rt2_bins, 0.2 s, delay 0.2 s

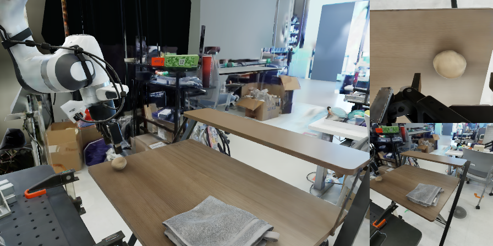R 506 294 74, 17 -1 -98, 1 100 -1, 88. Camera 266 -420 384, 56 77 -30, 81 -59 0

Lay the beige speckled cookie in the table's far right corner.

0 130 127 113 128 128 128 32
